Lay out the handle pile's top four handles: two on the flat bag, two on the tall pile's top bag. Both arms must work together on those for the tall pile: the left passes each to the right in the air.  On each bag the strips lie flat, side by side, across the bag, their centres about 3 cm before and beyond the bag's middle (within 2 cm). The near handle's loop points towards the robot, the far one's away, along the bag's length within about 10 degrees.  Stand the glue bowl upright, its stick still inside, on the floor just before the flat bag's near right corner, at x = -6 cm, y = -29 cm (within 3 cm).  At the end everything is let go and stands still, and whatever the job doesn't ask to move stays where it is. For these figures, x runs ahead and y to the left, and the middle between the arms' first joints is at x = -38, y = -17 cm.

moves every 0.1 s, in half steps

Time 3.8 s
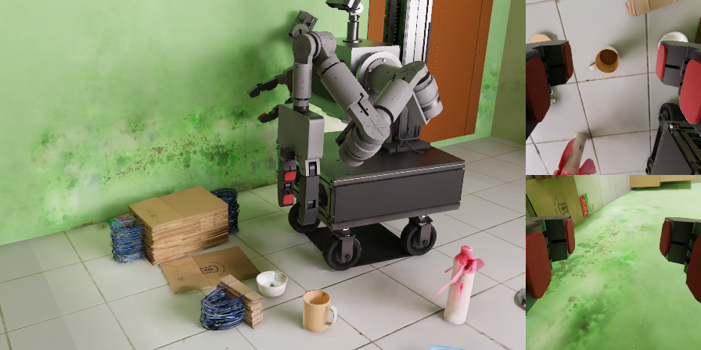C520 R492631829413539470463408489106e537561896 L524651591497600501463498593106e568589566

L497508503e500504500
L489536510502494499500e504518501
L476568521504486501500e510536503
L466600531504480501500e516550503
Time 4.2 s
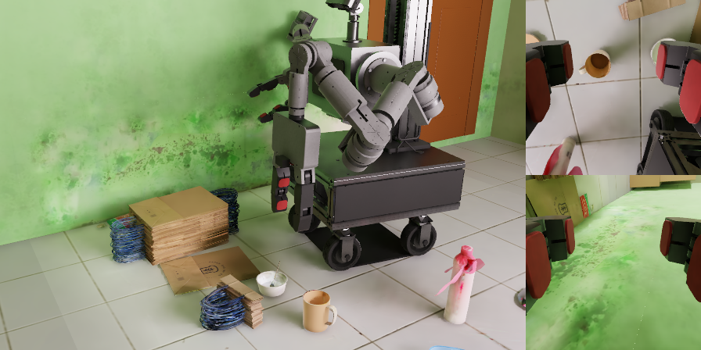C520 R492631829413539470463408490106e537561896 L519660595496600504457495590106e569593567

L463628539504478501500e521562505
L463646545507480502500e529570509
L470660553508482504500e538576510
L477666561506484506500e543578512
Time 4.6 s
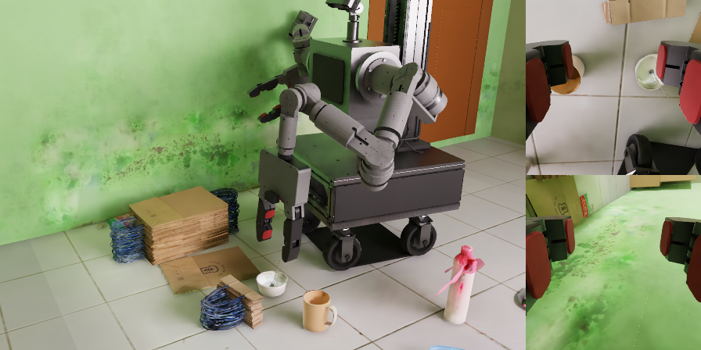C520 R492631829413539470463408489106e537561896 L510690606491599508445489583106e575607569

L492664573507488508500e548576515
L506654583511492507500e553570517
L519638589513494506500e551562518
L528616592513498506500e548552517
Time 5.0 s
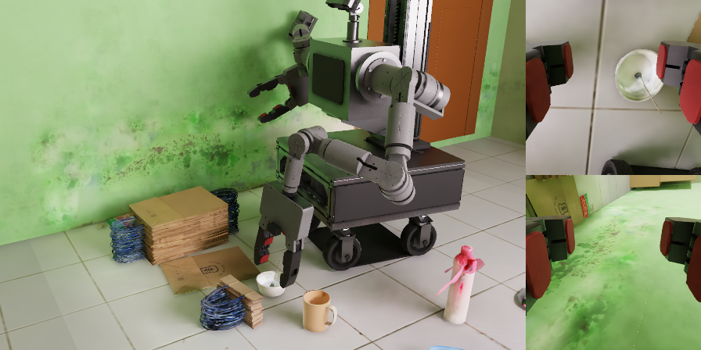C520 R492631829413539470463408489106e537561896 L510719624484598515441478578106e585621572

L536592585510500503500e541542515
L530566568510500503500e532530512
L525540540e524518507
L516518516e510508503
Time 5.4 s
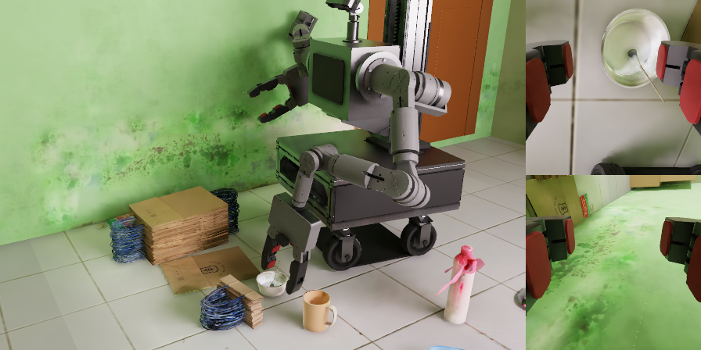C520 R492631829413539470463408489106e537561896 L514731636483596521441473576106e590627574

L509508501
L508506499
L508506499
L508504497
L508504497
L506504498
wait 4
L500512500500500500495
L501524502500500500495
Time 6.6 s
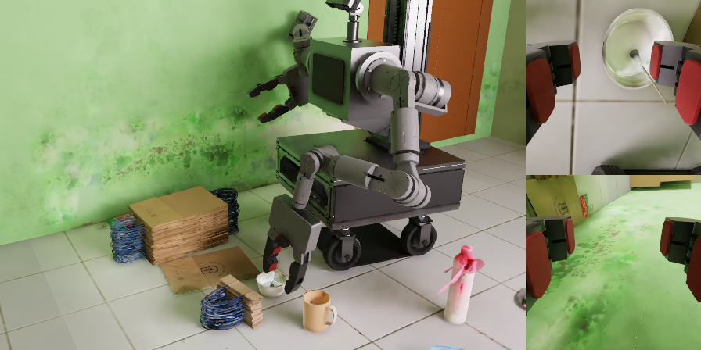C520 R492631829413539470463408489106e537561896 L515733635482596520441473576098e591628575

L501528502500500500492e518532527
L501528502500500500492e520538533
L503530501500500500492
L501528502500500500492
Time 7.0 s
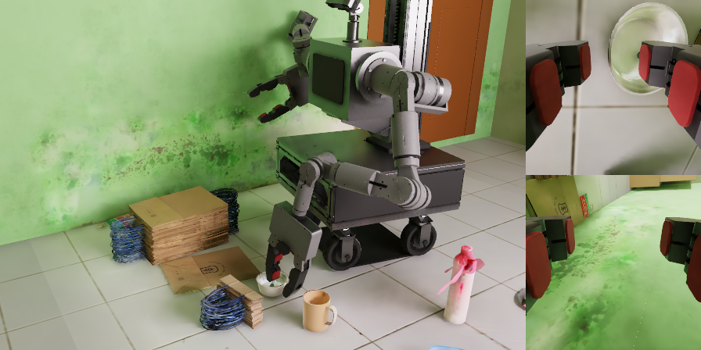C520 R492631829413539470463408489106e537561896 L515739636483596520441473576076e594633579

L500526500500500500492
L500524500500500500492e512522523
L500518500500500500492e513524525
L501508504500500500492
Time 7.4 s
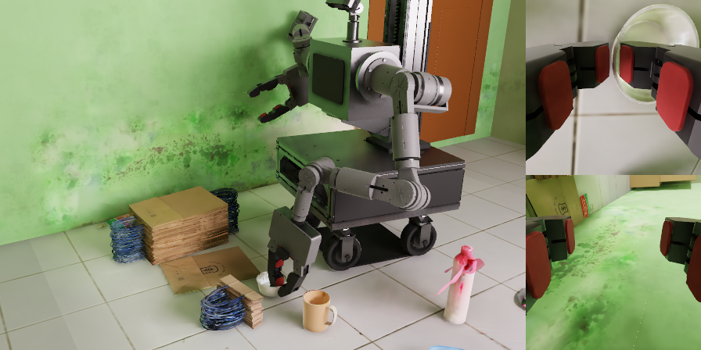C520 R492631829413539470463408489106e537561896 L514742635482596520441473576039e596636582

L507506502500502500493
L502502499500500500492
L500500500500500500496
L500488500500500500492
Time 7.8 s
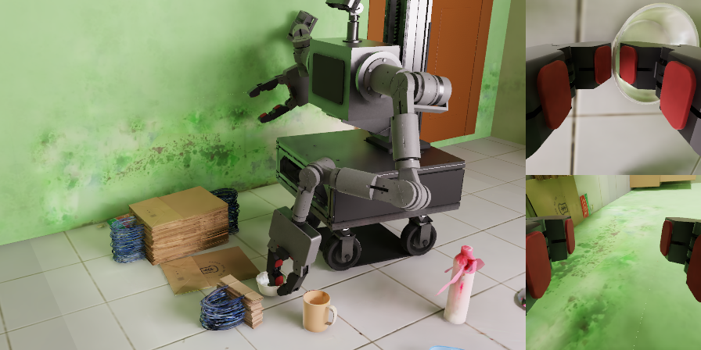C520 R492631829413539470463408489106e537561896 L514742636482596520441473576006e596636582

L500476500500500500496
L500472500500500500495
L502472499e499502504
L502472499e500504506
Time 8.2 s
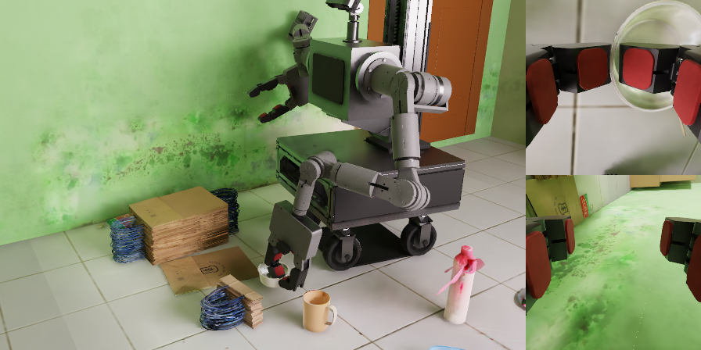C520 R492631829413539470463408489106e537561896 L515737636482596520441473576001e595635582

L501474497
L500476500500500500506
L499488498
hold
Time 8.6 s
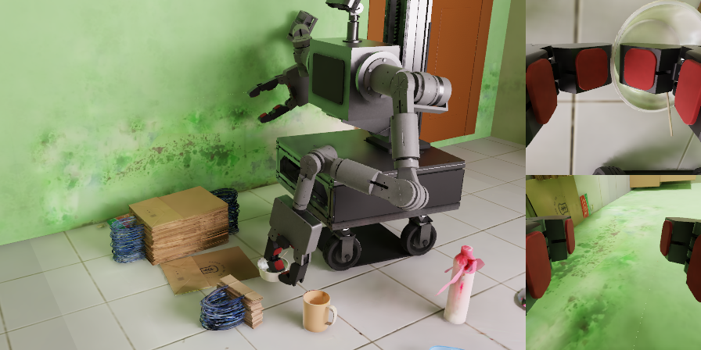C520 R492631829413539470463408489106e537561896 L515733636482596521442473577001e595635582

hold
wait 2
L496502512502502499500e491502505
L488508543506504498500e473506520
L473510584509510497500e448512540
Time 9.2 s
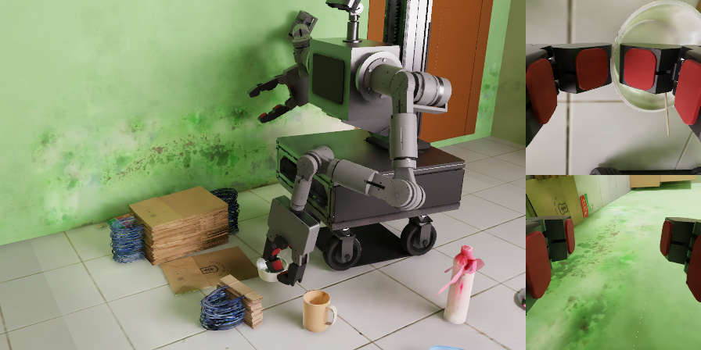C520 R492631829413539470463408489106e537561896 L513734641484596523442472577001e591636585

L462510622511514494500e423512559
L454502652511520496500e404506576
L452492663511524496500e399494587
L451478672510526499500e394482597
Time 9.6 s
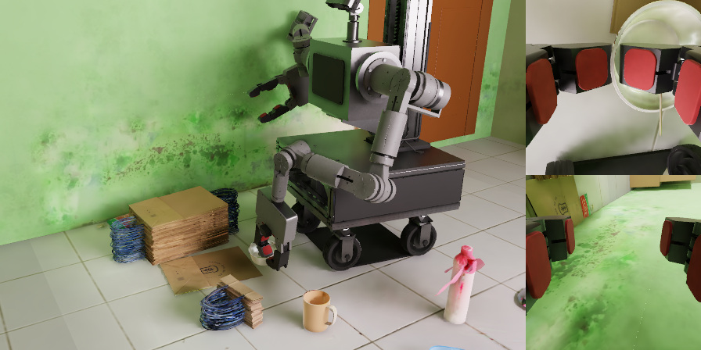C520 R492631829413539470463408489106e537561896 L504735673492594532453468582001e572636601

L453464674507528502500e396466601
L461458658503528503500e405454602
L468456632501526502500e419448595
L473456609499522503500e435446585
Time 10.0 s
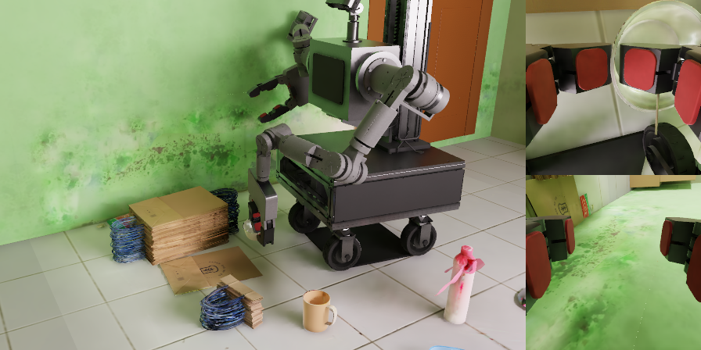C520 R492631829413539470463408489106e537561896 L497727704497594535471466589001e554627620

L482466574497516503500e456458560
L489480542499510503500e476474534
L495492517e491490512
hold
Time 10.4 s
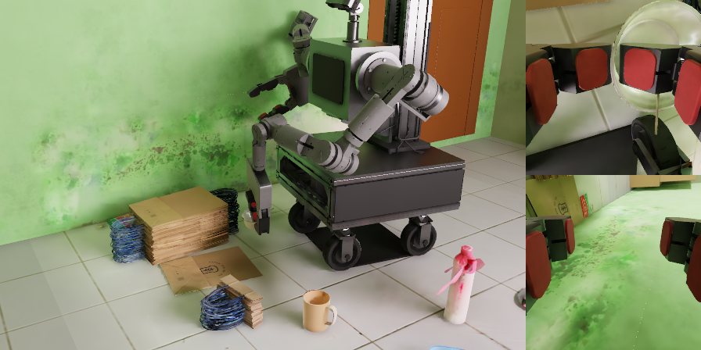C520 R492631829413539470463408489106e537561896 L496722713499594535477466591001e548622628

hold
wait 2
L498524505e503506509
L495578515e513516529
L500618517e520522544
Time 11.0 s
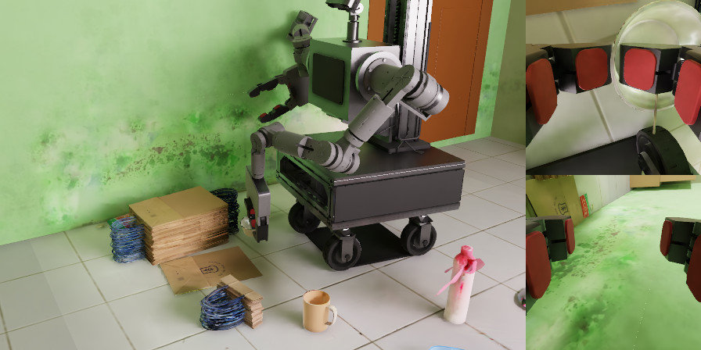C520 R492631829413539470463408489106e537561896 L495734713498594534477466591001e549623631

L506600511e516518534
L506544506e509510514
L501506502
hold
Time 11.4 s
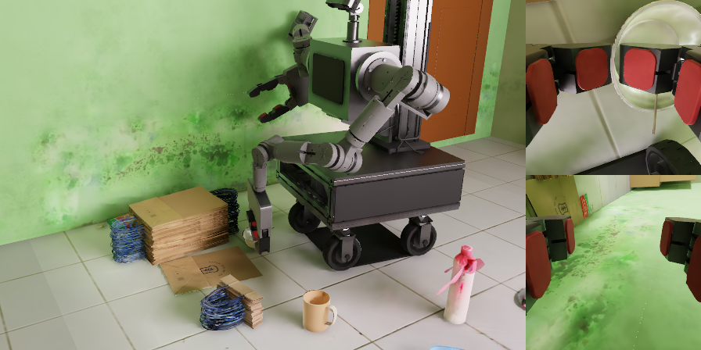C520 R492631829413539470463408489106e537561896 L496743714499594534477466591001e551625635

hold
hold
hold
L500488500500500500540
L500476500500500500540
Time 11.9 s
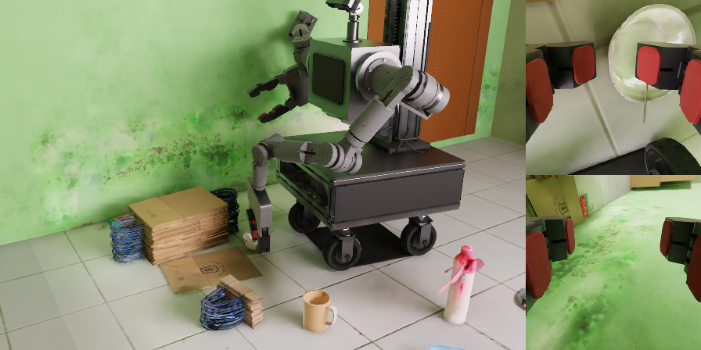C520 R492631829413539470463408489106e537561896 L496741715498594535478466591035e551626635

L502474499500498500540
L501474497498498501540e517518511
L499474498498500501540e517518519
L503472501500500500529
